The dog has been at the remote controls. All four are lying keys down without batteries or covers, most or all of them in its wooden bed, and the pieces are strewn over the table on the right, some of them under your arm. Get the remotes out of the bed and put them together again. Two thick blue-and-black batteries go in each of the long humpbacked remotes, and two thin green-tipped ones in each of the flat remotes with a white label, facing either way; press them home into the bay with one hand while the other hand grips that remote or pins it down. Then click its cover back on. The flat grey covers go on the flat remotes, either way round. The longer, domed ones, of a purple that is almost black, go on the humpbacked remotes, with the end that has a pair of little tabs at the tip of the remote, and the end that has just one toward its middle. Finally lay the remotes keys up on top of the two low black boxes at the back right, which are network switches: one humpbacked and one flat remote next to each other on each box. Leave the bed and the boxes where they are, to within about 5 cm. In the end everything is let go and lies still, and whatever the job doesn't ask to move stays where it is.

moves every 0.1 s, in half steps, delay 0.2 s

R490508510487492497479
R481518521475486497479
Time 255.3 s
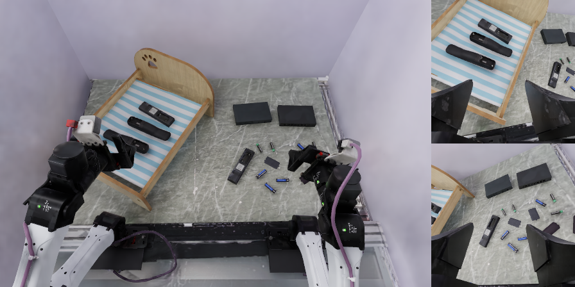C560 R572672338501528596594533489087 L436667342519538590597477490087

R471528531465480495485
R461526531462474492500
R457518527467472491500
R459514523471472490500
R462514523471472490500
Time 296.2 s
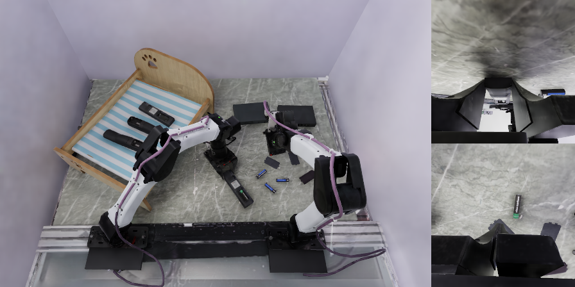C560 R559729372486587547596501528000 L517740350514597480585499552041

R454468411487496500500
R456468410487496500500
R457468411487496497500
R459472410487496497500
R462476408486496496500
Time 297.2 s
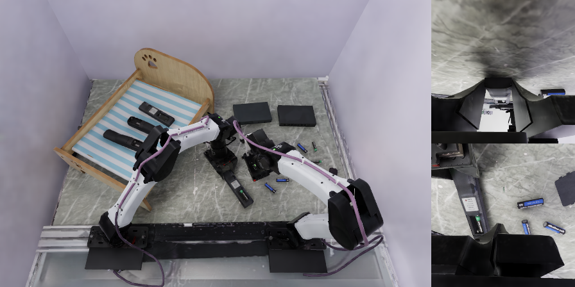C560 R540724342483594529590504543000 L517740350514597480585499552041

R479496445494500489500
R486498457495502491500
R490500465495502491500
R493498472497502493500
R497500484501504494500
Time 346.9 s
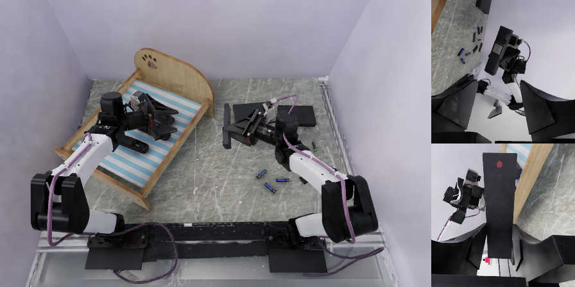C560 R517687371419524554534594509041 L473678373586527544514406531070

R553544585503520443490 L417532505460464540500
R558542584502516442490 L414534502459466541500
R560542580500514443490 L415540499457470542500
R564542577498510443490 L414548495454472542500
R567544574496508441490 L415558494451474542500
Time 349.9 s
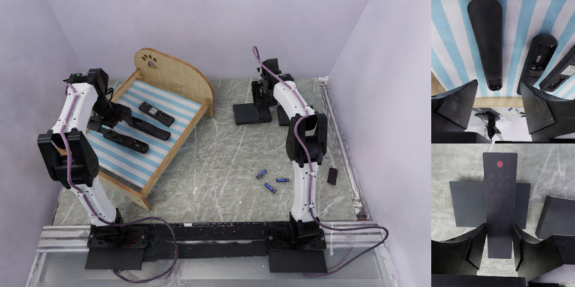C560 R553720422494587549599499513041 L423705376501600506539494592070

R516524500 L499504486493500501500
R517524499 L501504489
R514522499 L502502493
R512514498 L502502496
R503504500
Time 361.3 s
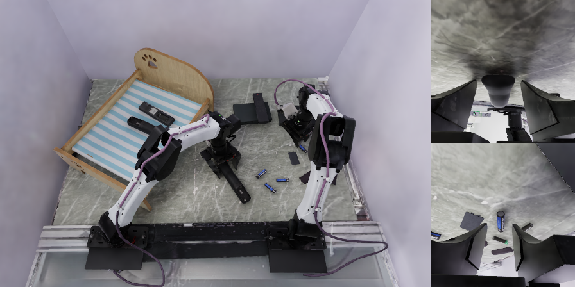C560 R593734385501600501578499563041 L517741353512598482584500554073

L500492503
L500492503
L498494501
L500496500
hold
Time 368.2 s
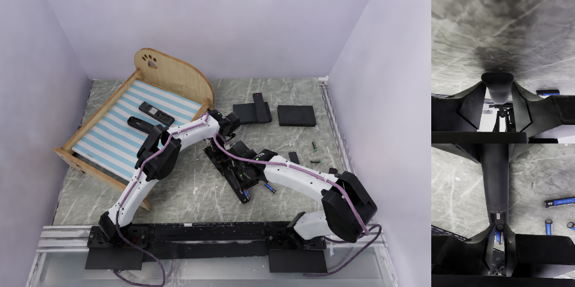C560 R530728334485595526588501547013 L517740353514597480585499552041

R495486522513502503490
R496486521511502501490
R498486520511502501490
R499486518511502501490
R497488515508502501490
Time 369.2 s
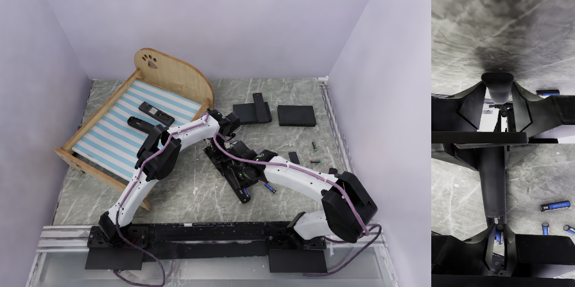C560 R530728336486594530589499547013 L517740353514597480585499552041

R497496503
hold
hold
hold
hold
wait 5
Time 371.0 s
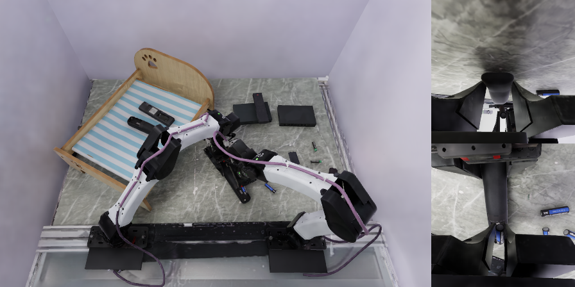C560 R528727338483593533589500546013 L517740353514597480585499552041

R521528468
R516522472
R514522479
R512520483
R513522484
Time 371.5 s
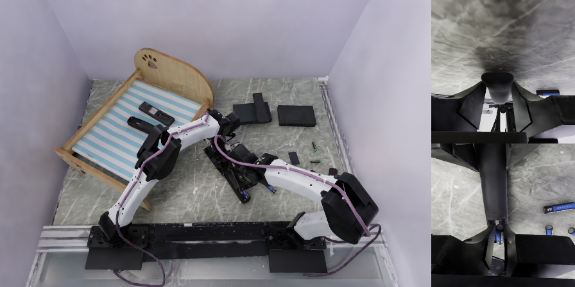C560 R529730336484593532589500546013 L517740353514597480585499552041

R515520483496498495514
R515520483496498495506
R515520483496498495505
R515520483
R513516484
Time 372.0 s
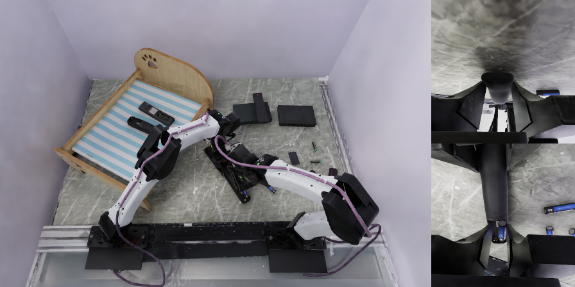C560 R529730336483593533589500545021 L517740353514597480585499552041

R505508491
hold
R497478505
R495460509
R490460513504494502500
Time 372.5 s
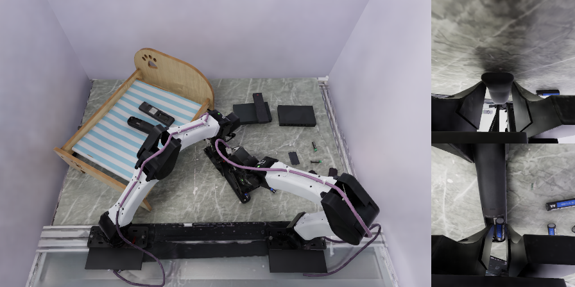C560 R531732334485594531589499546020 L517740353514597480585499552041

R483464517507490502500
R483476514507488502500
R488482510506490501500
R489482512504492502500
R489482512504496502500
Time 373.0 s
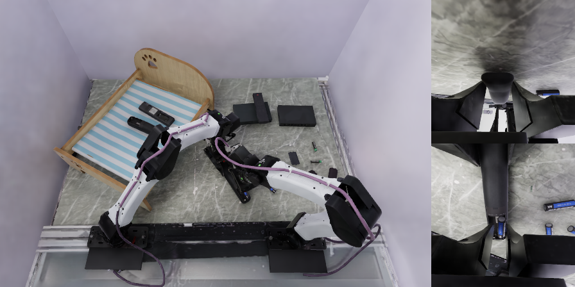C560 R530729334483593532588499548020 L517740353514597480585499552041

R489482512
R489484512
R489484512
R493490508
R498496501
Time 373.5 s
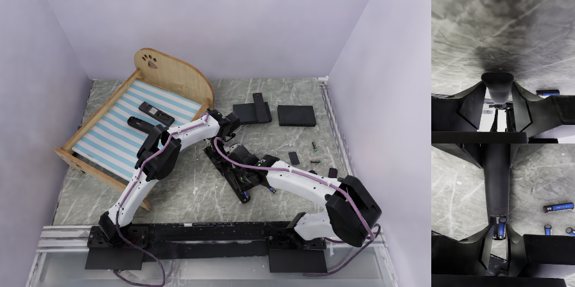C560 R529728335482593533587499550020 L517740353514597480585499552041

hold
R503504497
R503502497
R503502497
hold
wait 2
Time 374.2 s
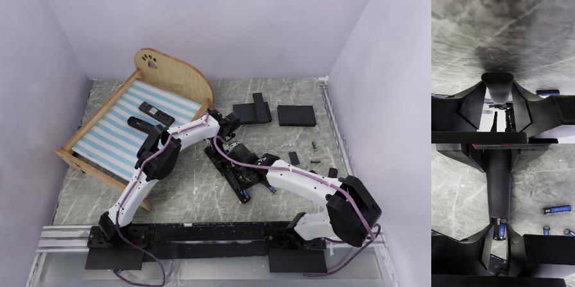C560 R528727336481592534586499550020 L517740353514597480585499552041

R500502500500500500489
R500502500500500500489
R500502500500500500492
hold
hold
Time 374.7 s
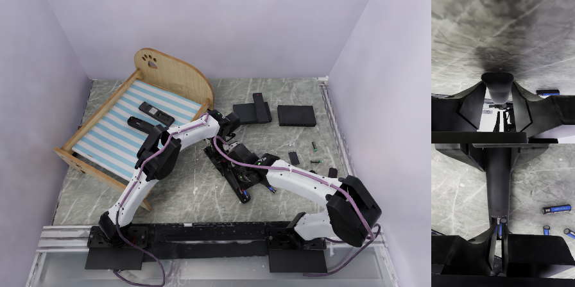C560 R528727336482592534586499550008 L517740353514597480585499552041

hold
R508508494
R514516486
R514516486
R517520483
R516520485
R516526487499498498500
R514528489
R509528492499500498500
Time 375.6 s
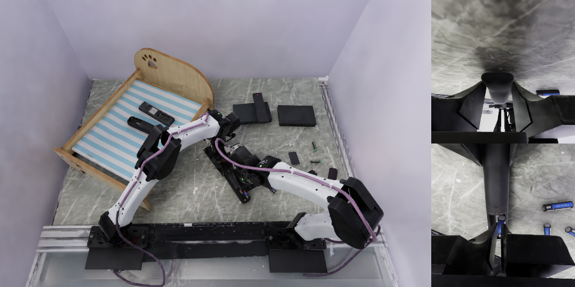C560 R530728334482593533586499550007 L517740353514597480585499552041

R511530494497500497500
R512534493
R512538493495502494500
R514540492495502494500
R514536492495502494500
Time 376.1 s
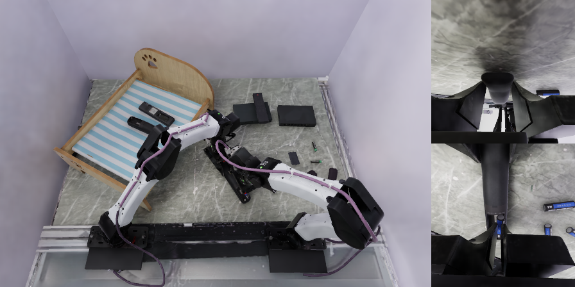C560 R531730334482593533586498551007 L517740353514597480585499552041

R515534490496502495500
R515526490
R515526490
R515526490
R515526490
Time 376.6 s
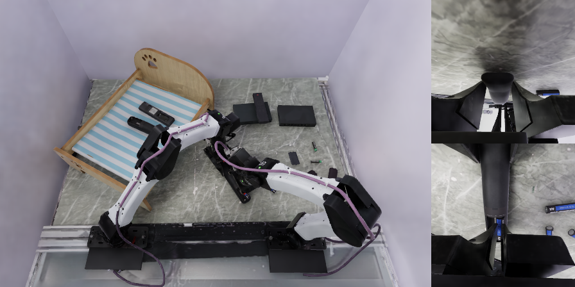C560 R530731334483593532586498551007 L517740353514597480585499552041

R515526490496502495500
R515526490496502495500
R515526490496502495500
R515526490496502495500
R515524490496502495500
R515526490496502495500
R515524490496502495500
R509482495497500497500
R503442500500500500500
R529432507498492501533
R555428515498486504533
R574444515499482506525
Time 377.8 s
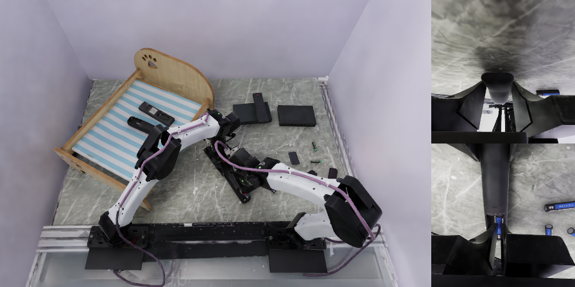C560 R531729334483593532585498552011 L517740353514597480585499552041

R587472502498476504500
R583490492501466507500
R583506485501462507500
R577526474503464507500
R559536471505464506500
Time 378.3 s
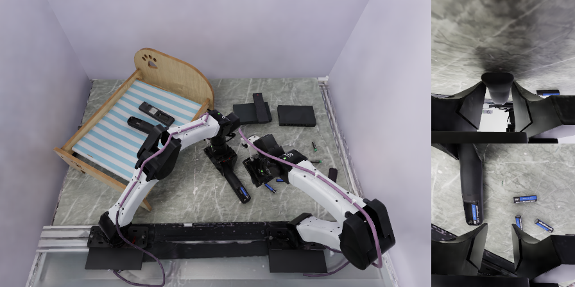C560 R545720339477591535583499556040 L517740353514597480585499552041

R540538470506466508500
R526530482509468508500
R518522491510474510500
R505514496510480510500
R496514498508484509500
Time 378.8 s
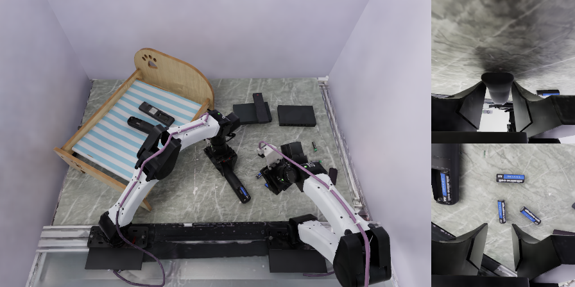C560 R558726336473590534576498565040 L517740353514597480585499552041

R487516500505488509500
R486520498502492509500
R486522498502494509500
R487524497501496507500
R489524499501496507500
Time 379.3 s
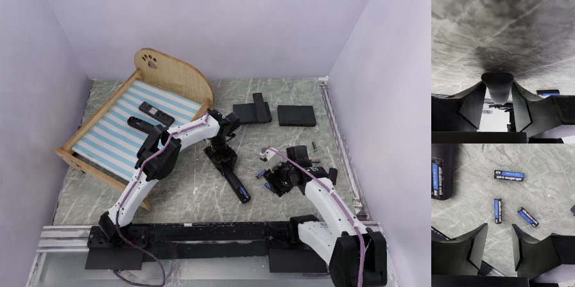C560 R560729335470588536571496570040 L517740353514597480585499552041

R489518499501496507500
R490512500501496507500
R490506500501498507500
R490506498499498508500
R491506495499498508500
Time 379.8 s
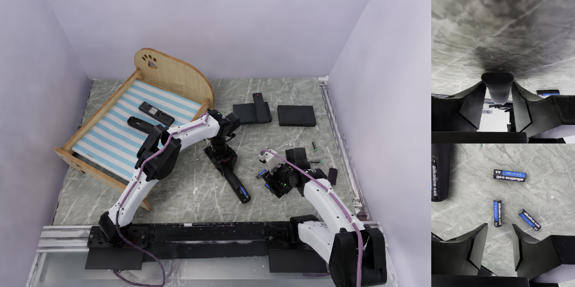C560 R560732336469588536571496570040 L517740353514597480585499552041

R491506495499498508500
R491506495498496507500
R493502498
hold
hold
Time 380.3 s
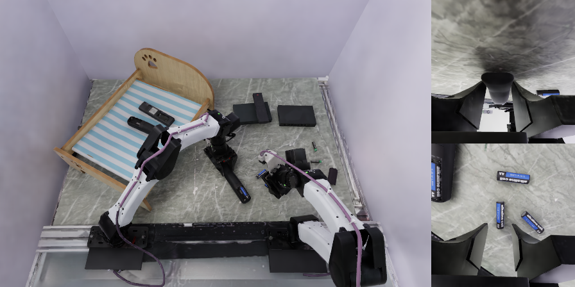C560 R559732335466587535570498571040 L517740353514597480585499552041

hold
hold
hold
R502512499
R502524499
R502532499
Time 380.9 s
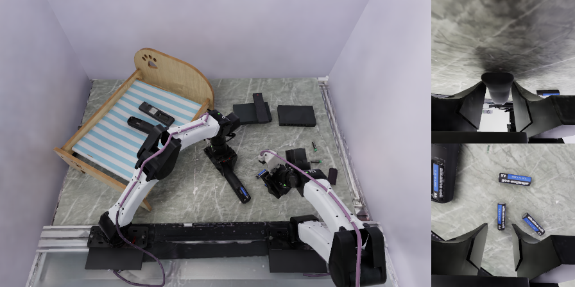C560 R559732335465587535569499572040 L517740353514597480585499552041

R501530502
R501520507
R500514510
R499510506
R502512499500500497500
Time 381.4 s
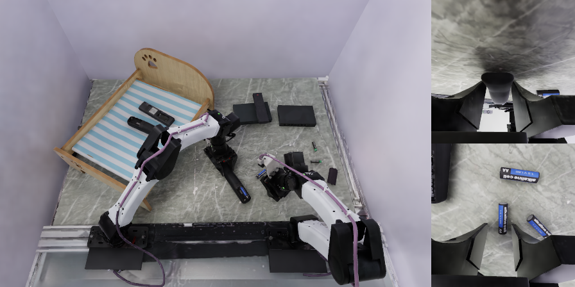C560 R559738334465588533569500572040 L517740353514597480585499552041

R502512493
R502512493
R504512492
R504512492
R504512492496502498460
R504512492496502498460
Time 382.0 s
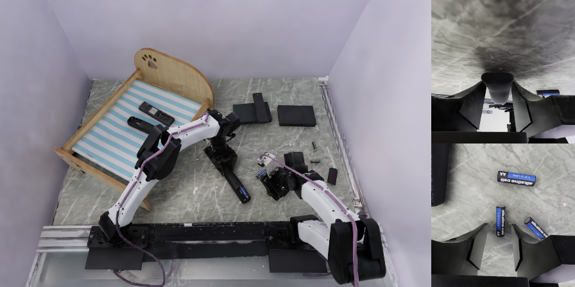C560 R559738335465587535569499572040 L517740353514597480585499552041

R505512491496502498474
R506510485493502498488
R506512485493502498487
R505512483493502498487
R504472486493502498490
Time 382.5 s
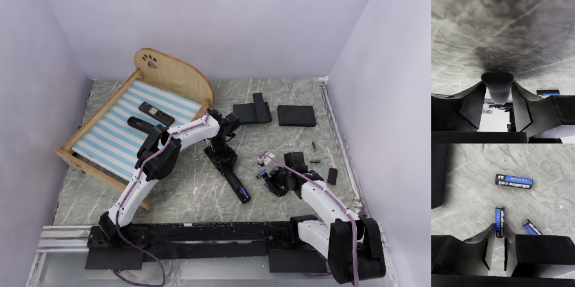C560 R558738336465586537569497572013 L517740353514597480585499552041

R504432492496502498490
R480414488483510495490
R453398499475516494490
R429414495470524491490
R427436482463532486490
R457462481470532485490
R455464480478538482490
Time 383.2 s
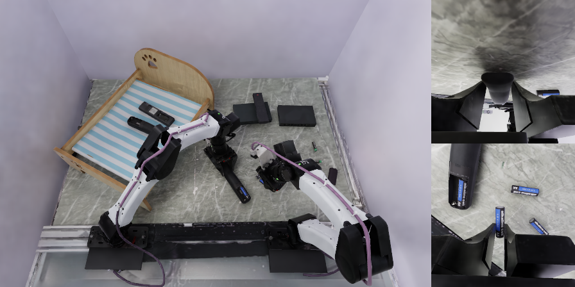C560 R550726335467591526570505572013 L517740353514597480585499552041

R448462483485540481490
R449464487491534482490
R449474487495532484490
R461482490500534484490
R461484490503530485490
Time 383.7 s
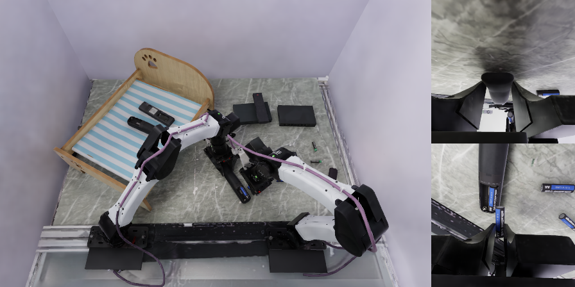C560 R539725329479597513578508563013 L517740353514597480585499552041

R461482493506524488490
R466480502508524491490
R475476507508520494490
R483482514507516497490
R490486516509510498490
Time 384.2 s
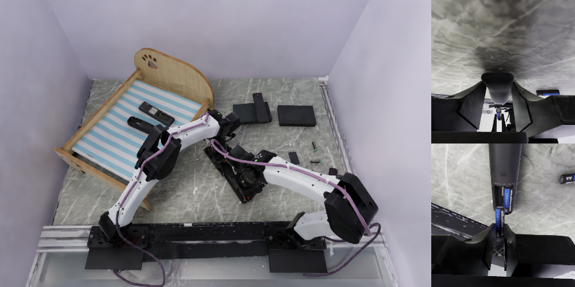C560 R533727324491599511585502553013 L517740353514597480585499552041

R491490518508508501490
R491494518508504501490
R490498516508504501490
R491500515508504501490
R493496513508504501490
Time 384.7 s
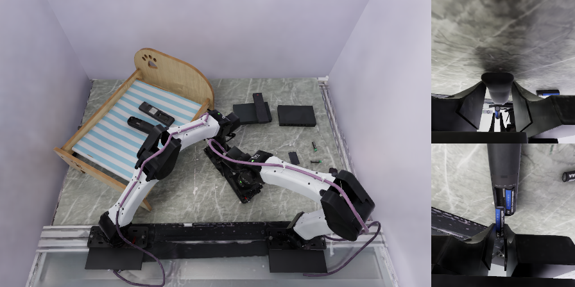C560 R532727323493599511588501548013 L517740353514597480585499552041

R496494511508502501490
R496492511507502499490
R496492511507502499490
R498490510507502499490
R498490510507502499490
